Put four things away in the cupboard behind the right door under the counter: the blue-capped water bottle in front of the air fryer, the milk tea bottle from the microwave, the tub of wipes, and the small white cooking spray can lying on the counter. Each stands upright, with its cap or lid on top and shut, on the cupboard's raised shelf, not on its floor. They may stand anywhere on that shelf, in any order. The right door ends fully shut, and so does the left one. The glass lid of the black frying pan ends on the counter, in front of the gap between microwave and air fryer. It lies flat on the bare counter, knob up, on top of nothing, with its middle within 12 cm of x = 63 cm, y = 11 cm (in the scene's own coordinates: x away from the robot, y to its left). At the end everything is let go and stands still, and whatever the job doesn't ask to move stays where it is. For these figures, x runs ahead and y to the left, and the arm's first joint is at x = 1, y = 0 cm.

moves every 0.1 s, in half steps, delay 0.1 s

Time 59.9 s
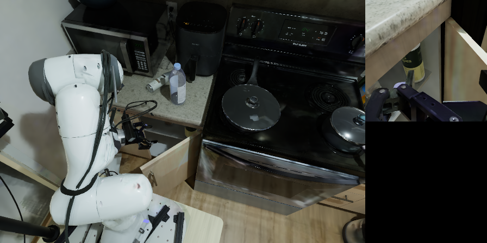C556 R464732388584538538537510408088e433592343

R505400509500496488500
R516412530500498488500
R518420543500498488500
R524428562500496486500
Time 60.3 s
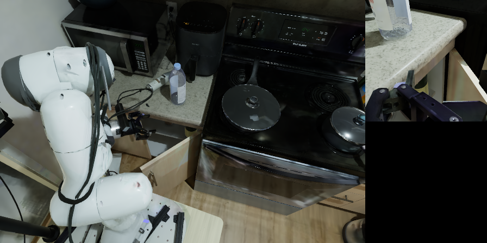C556 R466715394586531540540507409088e433583334

R529432572500496484500
R536438581500496484500
R537444588500496486500
R527462566501496490500
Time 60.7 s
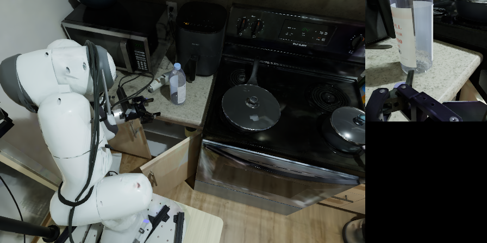C556 R473701411588520544544502410088e436581332

R517478541501498494500
R507490523499498496500
R509490523
R510494519501500496500
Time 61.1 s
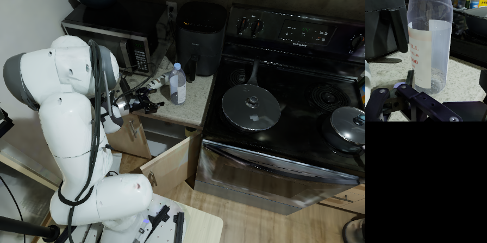C556 R476696417588516545545501411088e437581332

R506498515
R504498513
R504494515500500498500
R506494513
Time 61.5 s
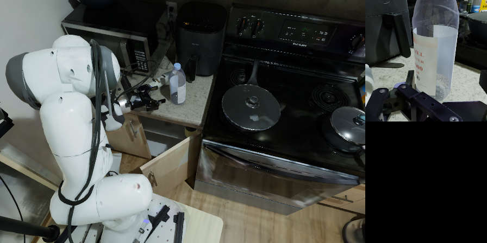C556 R477695420588514545546501411088e437581333

R506496513
R503500508
R501504504
R500506500
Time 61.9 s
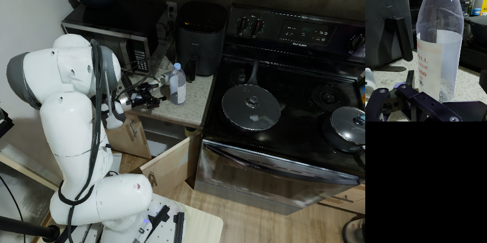C556 R477694421588514545546500411088e438581333

R500504500
hold
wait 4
R520504515
R539508527
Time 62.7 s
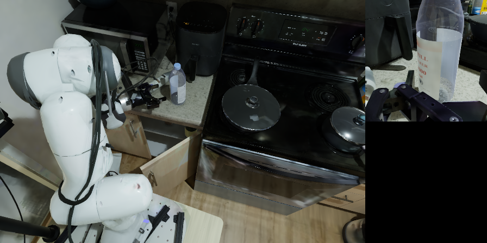C556 R478694422588514545545501411088e438582334

R548510533
R541508526
R532504520
R532506520
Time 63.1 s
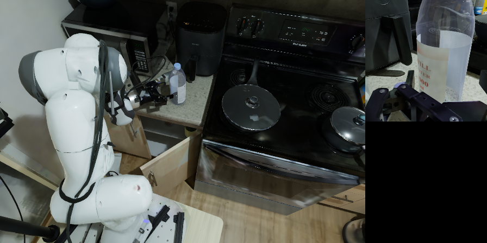C556 R487696427588514545545501411088e441584337

R520506513
R519504511
R517502510
R522502513
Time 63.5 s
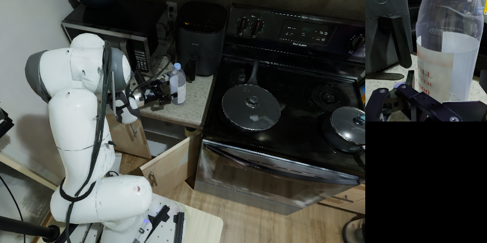C556 R492697430588514545545500411088e442585338

R515504510
R509502507
R509502507
R513502508
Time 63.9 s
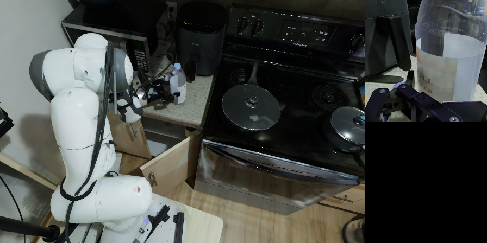C556 R495697431588514545545500411088e443586339

R515502508
R513502508
R509502507
R505502505
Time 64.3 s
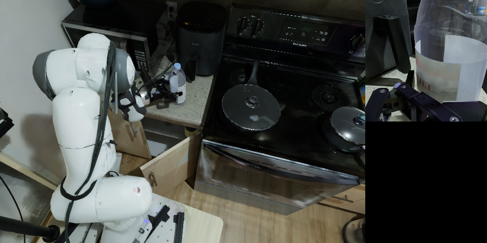C556 R497698433588514545545501411088e444587340

hold
hold
hold
R500500500500498498460
R500500500500498498460
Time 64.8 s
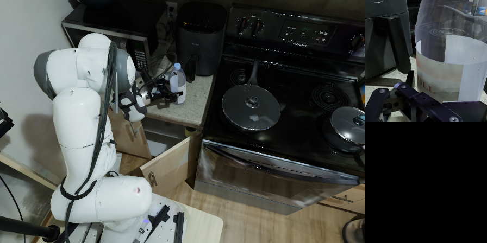C556 R497698433588514545546500411084e444587340

R500500498500500500460
R500500500500500500460
R500500500500500500460
R500500500500500500460
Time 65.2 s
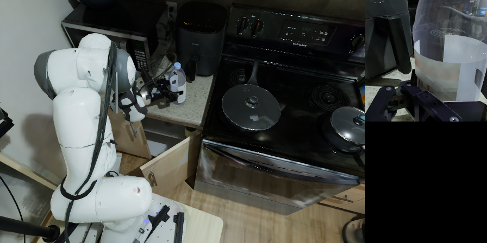C556 R497698433588514546546500411079e444586339

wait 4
R493474495
R487450490
R481444475
R480462465498504500490
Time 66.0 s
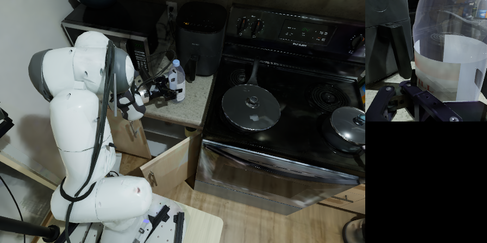C556 R495690431588514546546500411079e444583335

R479484449
R474484440500506500490
R471488430502506500490
R471490432502508500490
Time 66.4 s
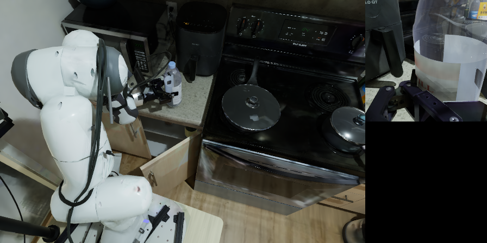C556 R490687419589515542543500410079e442577328

R473498434500506500490
R475500434500506500490
R475502432502506498490
R473504434502506498490
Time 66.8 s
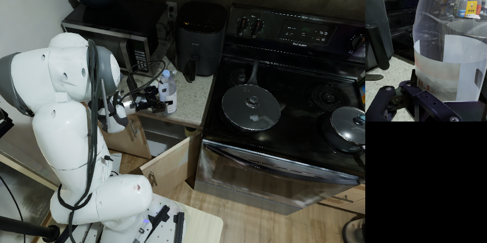C556 R485688406591515538539500408079e440574323

R473510434500506500490
R476512436500506500490
R478522441500506498490
R477534444502506498490
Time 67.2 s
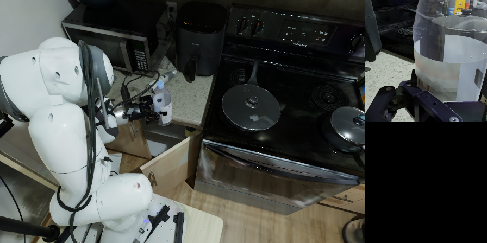C556 R480692393593515535535499406079e437575323

R480550457502508498490
R482556467500508498490
R486562482500508500490
R487564488502508500490
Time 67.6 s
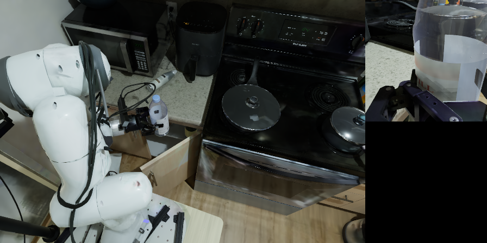C556 R476704385594515530530499405079e433581331

R493566495502508500490
R492568497502506498490
R494568501502506500490
R496566501502508500490
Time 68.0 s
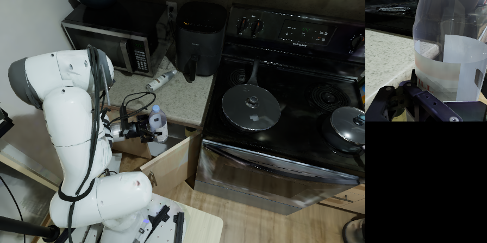C556 R474718384595515526526500403079e430592342

R499566506502508502490
R501568506502508502490
R505568509502506502490
R505568511502506502490
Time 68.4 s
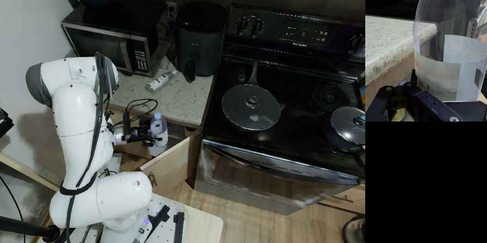C556 R474734385596517520520502402079e428606351

R508570513502506502490
R508568515
R510568517502502500490
R510568517504502501490
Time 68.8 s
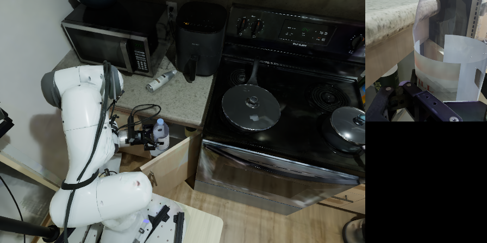C556 R476747387597518518518502402079e428617356

R512566518
R513566520502502498490
R514568518
R513568520499500496490
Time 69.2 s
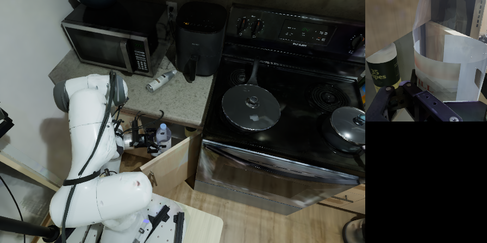C556 R478761389597518516516504401079e428631360

R516566518
R515564520499500496490
R515564520499498496490
R515564520499498496490
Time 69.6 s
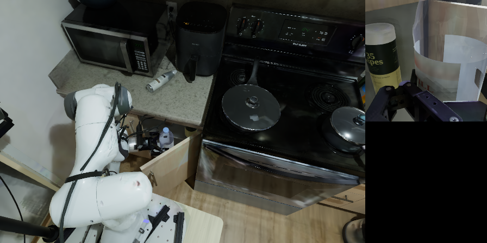C556 R481775392597516516516501401079e428645361

R510538515
R506530515500496498490
R504526515500494498490
R509536511499494496490
